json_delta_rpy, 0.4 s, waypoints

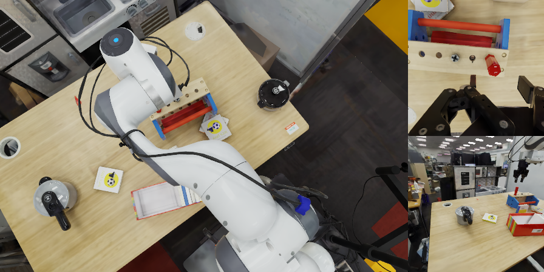R 689 -39 245, 0 0 -100, 17 99 0, 59. Camera 368 15 1044, 14 -12 -98, -66 -75 0

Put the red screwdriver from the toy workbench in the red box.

{"arm": {"position": {"x": -1.7, "y": 1.8, "z": -24.7}, "rotation": {"roll": 0.0, "pitch": -0.1, "yaw": 0.1}, "grip": 0.69}}
